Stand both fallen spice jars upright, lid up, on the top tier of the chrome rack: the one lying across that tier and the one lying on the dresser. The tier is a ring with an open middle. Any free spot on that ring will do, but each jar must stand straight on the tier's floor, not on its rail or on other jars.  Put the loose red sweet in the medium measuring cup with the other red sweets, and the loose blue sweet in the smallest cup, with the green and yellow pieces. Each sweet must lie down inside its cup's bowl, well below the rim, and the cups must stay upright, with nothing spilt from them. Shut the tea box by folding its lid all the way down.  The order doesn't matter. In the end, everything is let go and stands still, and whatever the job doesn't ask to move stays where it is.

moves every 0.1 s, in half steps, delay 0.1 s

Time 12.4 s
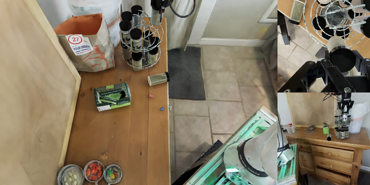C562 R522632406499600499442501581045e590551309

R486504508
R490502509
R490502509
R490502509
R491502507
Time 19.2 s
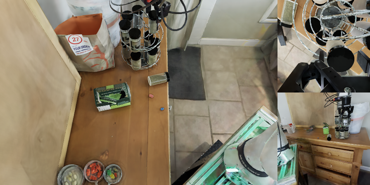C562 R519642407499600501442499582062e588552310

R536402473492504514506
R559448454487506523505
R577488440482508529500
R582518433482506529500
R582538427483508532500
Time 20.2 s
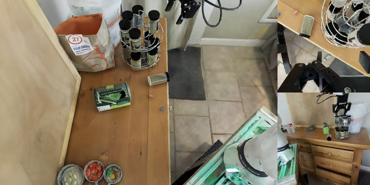C562 R537636397467593486452496588068e604547299

R536566435489508532500
R530572434488510536500
R523564440488508532500
R523572442488510532500
R518576443487510534500
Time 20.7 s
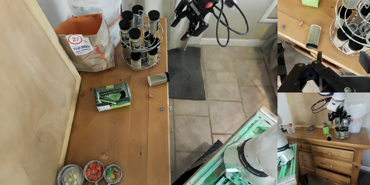C562 R542648389447583480458495591068e608546297

R514572448488510530500
R513582449488510532500
R510590452486510531500
R509588456486510529500
R508592452484508530500
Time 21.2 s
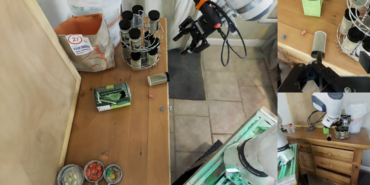C562 R543661382430568479466494594068e607547300

R506588451483508532500
R507580455484506530500
R508560464488504521500
R506550468488504519500
R501540470489504517500
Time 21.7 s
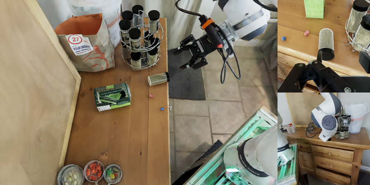C562 R544676376418553478472496596068e601550311

R501534470491504518500
R503532471492502516500
R504528474492502514500
R503524475491502512500
R502520477492502510500
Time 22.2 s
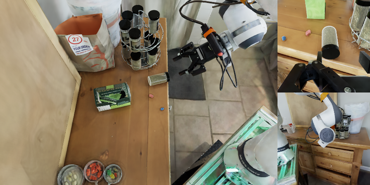C562 R544682374414545478474498597068e598554319

R502518477492502510500
R502518479494502510500
R501514481494502509500
R502510484495500507500
R500504485496500505500
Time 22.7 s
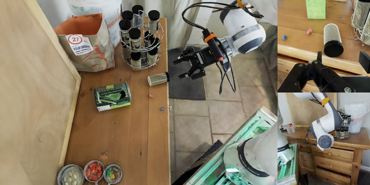C562 R544685372411541478476499597068e596556323

R499500487
R498498489
R498496489
R500498489
R500500489
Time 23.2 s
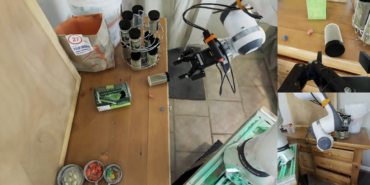C562 R544685372411539478476499597068e596557324

R501500492
R501500492
R500500494
R500500494
R501498496
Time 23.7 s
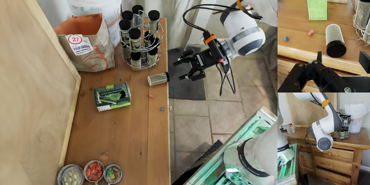C562 R544686371410538478476500597068e596557324

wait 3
R484506496501498498500
R467514491501496498500
R453522488
R448528490
R461530495
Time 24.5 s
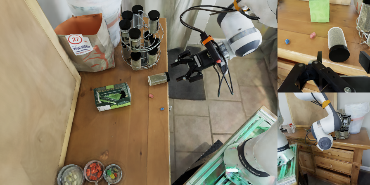C562 R540686369410537476474500597068e595557324

R467530496
R472530500
R474528501
R478526502
R480524503
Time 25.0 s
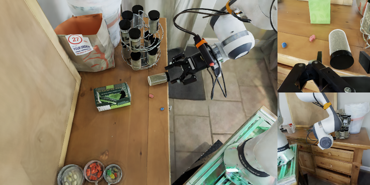C562 R535688367410537475474500596068e593558325

R480524503
R478524502
R476526501
R478526502
R484524502
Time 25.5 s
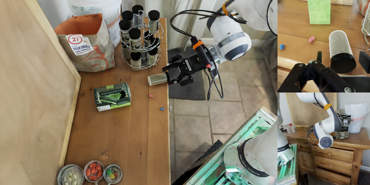C562 R532689366410537475474500596068e591559326

R490522505
R493518508
R494518509
R494518509
R493516506
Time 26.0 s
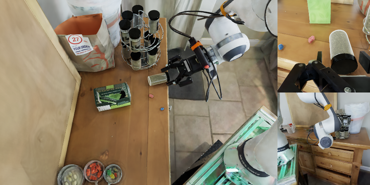C562 R531690366411538476474500597068e591559326

R496512505
R498506506
R500502506
R502498507
R502498505
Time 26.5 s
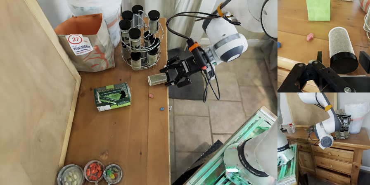C562 R530692366411539476474500597068e589560326

hold
hold
hold
R500498496
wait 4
R501498498499500502460
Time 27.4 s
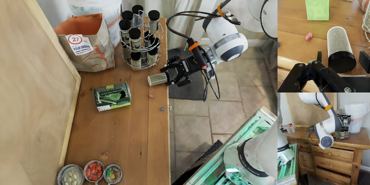C562 R531692367411540476474500597068e589560326

R501498498499500502460
R501498498499500502460
R501498498499500502460
R501498498499500502460
R501498498499500502460
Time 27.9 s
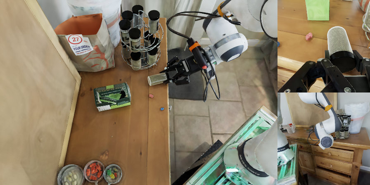C562 R531692367411539476474500597044e589560326

R501498498500500500460
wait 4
R514458492502498501490
R525420486503496499490
R525402484513488499490
R520394486521482495490
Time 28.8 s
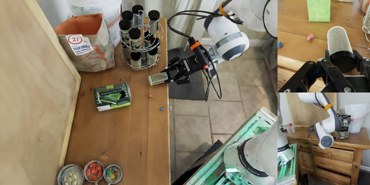C562 R532689367411539475472498596044e591558324

R510404491528474494490
R504422495534470490490
R501436498537468487490
R497444503539466487490
R495446507543464489490
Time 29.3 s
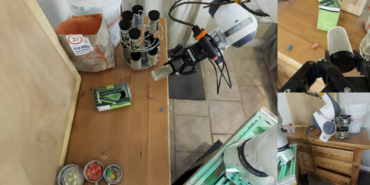C562 R534674366417546468457483588044e599551312

R493448512545462490490
R494450515547462488490
R494448515547462488490
R493448517547464488490
R493446517547464490490
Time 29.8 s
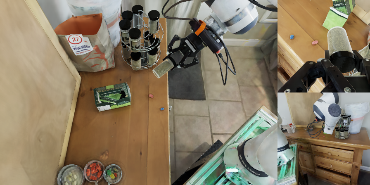C562 R533665367428558463437465569044e603548304

R493446517547462490490
R493446517547462490490
R493446519547462490490
R492446520546462492490
R492446520548462493490
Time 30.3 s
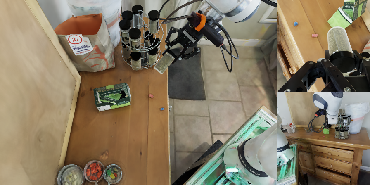C562 R532657369439571464422454543044e607546296

R491446522548462493490
R491448522548462493490
R491446522548462493490
R489448523548462493490
R488448525548462493490
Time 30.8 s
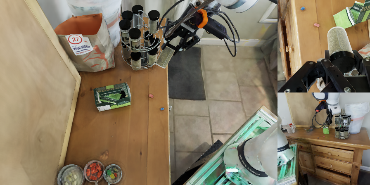C562 R532649371450581471414451511044e611546290

R485448526548462493490
R485450526548462493490
R485450528548462493490
R483452528548462493490
R482454529548462493490
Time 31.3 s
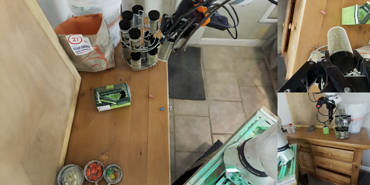C562 R530642374459590483413456479044e613545285

R479456531548460493490
R476458534548460493490
R474462535546460492490
R469468540545460494490
R466474543545460494490
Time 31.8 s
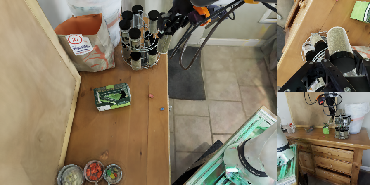C562 R527636378466594498419469450044e614545282

R465480544545462494490
R466486543541466494490
R468492537534470494490
R475496527525478497490
R478498524523480496490
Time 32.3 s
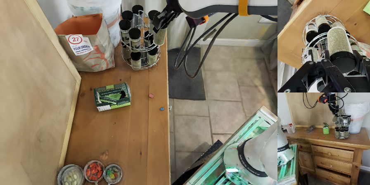C562 R523634384468594511430485430044e614545282

R478498524522482498490
R478496524523480496490
R476496523523480496490
R474496522523480496490
R478496517520486499490
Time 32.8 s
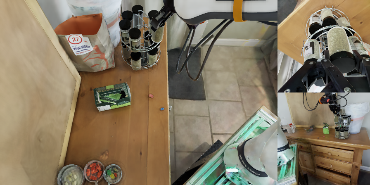C562 R521634387468593517437493423044e613545283

R482496512515490500490
R486494509511492500490
R488492508509494499490
R486492508508494501490
R486492508508494501490
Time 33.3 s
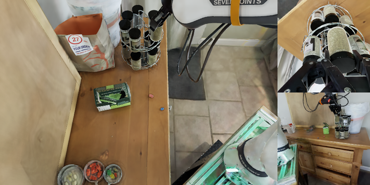C562 R520635388468593520439497420044e612545284

R489494506506496500490
R492498503
R497500503
hold
hold
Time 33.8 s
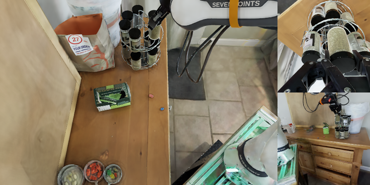C562 R519634389468592522441499419044e612545284

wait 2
R500506500
R499514502498500499490
R499520502
R499524502
R500522500
R501520498
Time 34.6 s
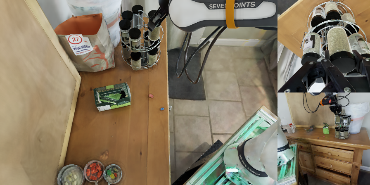C562 R518636389468592522441499419044e611545285

R501520498
R501520496
R500524496
R500524496
R500524496
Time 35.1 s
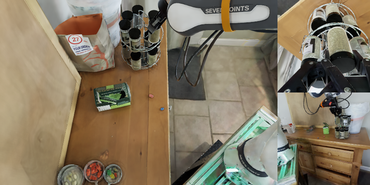C562 R519640390469592522441500419044e609545286

R500522496
R500522496
R500520496
R498518495
R498512495
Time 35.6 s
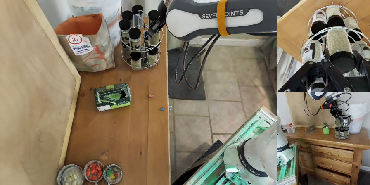C562 R519644390469592523441500419044e608545287

R498506495
R498502495
R498500495
R498500495
hold
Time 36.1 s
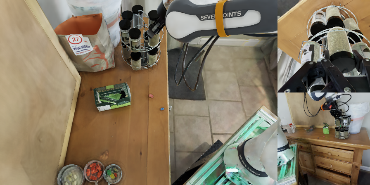C562 R519645389469592522441500419044e608545288

hold
hold
hold
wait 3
R503502499
R503502499500500500518
